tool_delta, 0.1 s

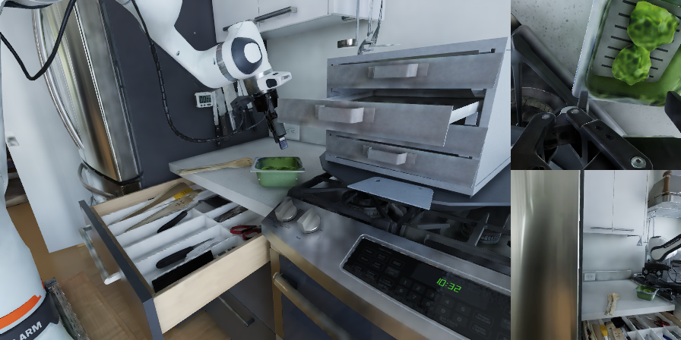R 66 202 792, 28 96 4, -12 0 99, 75. Camera 339, -2 33 94, 100 7 0

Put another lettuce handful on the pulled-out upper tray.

R494514525502498504499
